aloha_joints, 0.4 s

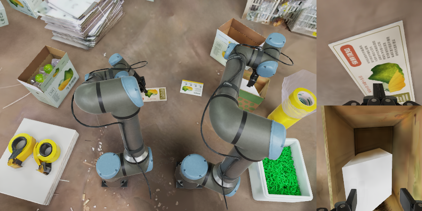R joints -112 -100 -93 -78 89 -85, 462 -535 243, 0 1 -100, 89 -46 0, 63. L joints -77 -111 -113 -63 63 -58, 508 56 49, -12 -48 -87, 97 -26 0, 1. Camera -231 -43 1269, 46 1 -89, 1 -100 -1
[-1.348, -1.934, -1.976, -1.095, 1.097, -1.012, 0.01, -1.955, -1.750, -1.617, -1.364, 1.551, -1.485, 0.72]

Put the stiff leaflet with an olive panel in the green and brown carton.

[-1.348, -1.934, -1.976, -1.095, 1.097, -1.012, 0.00, -1.826, -1.708, -1.643, -1.375, 1.564, -1.217, 0.73]
